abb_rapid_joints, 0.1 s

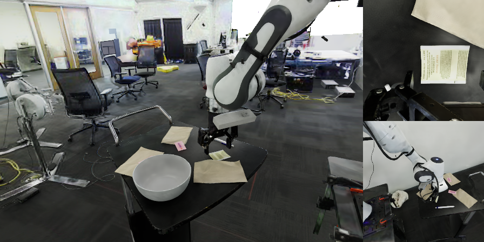R joints -5 29 -6 -122 4 152 28, 561 -109 18, 0 0 -100, 68 74 0, 88. Camera 362 538 449, 43 -80 -41, -89 -45 -5
MoveAbsJ [-4.5,28.8,-6.3,-122.3,4.3,151.8,27.6], vmax, fine, tool0;
g_MoveTo 88.0;

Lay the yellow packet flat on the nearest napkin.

MoveAbsJ [-4.4,29.1,-6.1,-123.7,4.5,153.4,27.4], vmax, fine, tool0;
